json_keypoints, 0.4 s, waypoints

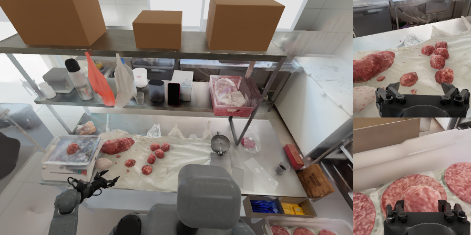R 46 -814 -100, 55 -24 -80, -34 -94 5, 64. L 303 439 193, 76 -33 -56, -40 -92 -1, 89. Camera -116 35 1145, 70 2 -72, 5 -100 1
{"right": {"points": [-19.9, -784.8, -3.8, 60.5, -773.9, -101.8, 31.7, -853.1, -97.9]}, "left": {"points": [211.7, 478.3, 260.4, 280.9, 389.1, 192.1, 324.6, 489.4, 193.1]}}

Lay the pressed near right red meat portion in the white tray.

{"right": {"points": [-19.3, -784.9, -6.8, 58.6, -779.1, -105.1, 33.3, -848.5, -101.5]}}
